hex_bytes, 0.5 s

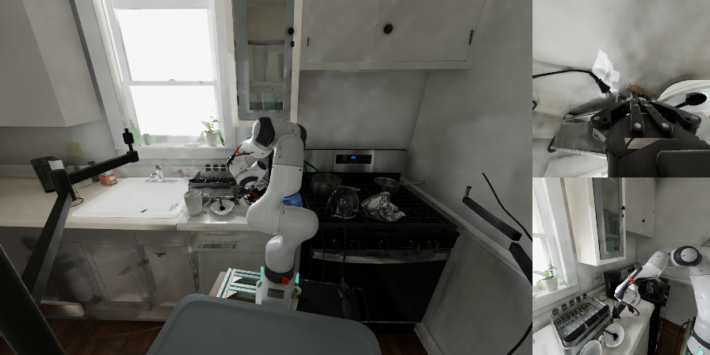R -187 677 1221, -48 81 33, -58 0 -82, 0. Camera 705, 0 39 92, 100 0 0

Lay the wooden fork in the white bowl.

827803862800800800FF2
